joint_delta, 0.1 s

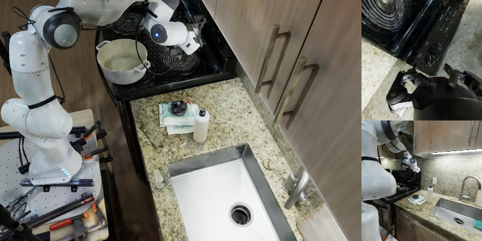R joints -124 -24 145 -101 109 166 -27, 739 302 314, 74 47 -48, 24 48 84, 88. Camera 312 -738 1149, 17 57 -80, 96 -28 0

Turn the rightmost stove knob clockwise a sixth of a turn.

done
